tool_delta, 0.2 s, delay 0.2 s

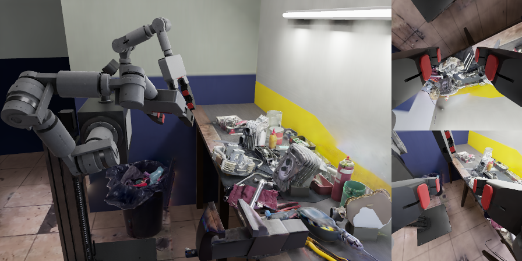R -87 405 1231, 21 58 79, 97 0 -26, 106. L -45 454 1546, 31 94 -13, 41 -1 91, 106. Base. Head 0 45. Camera 724, 0 34 94, 100 0 0

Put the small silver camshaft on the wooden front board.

R500500500500500500500 L500500500 B519495501
